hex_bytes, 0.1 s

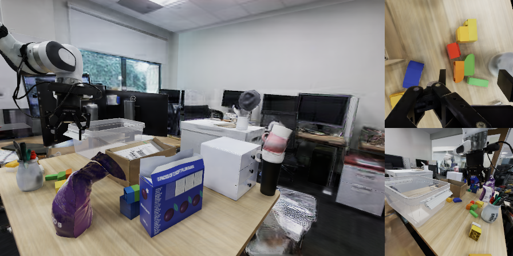R -434 203 645, 12 93 -33, -83 -9 -55, 68. Camera 359, 1 21 98, 100 -6 0

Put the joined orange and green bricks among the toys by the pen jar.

7FE8008098067F97F900A
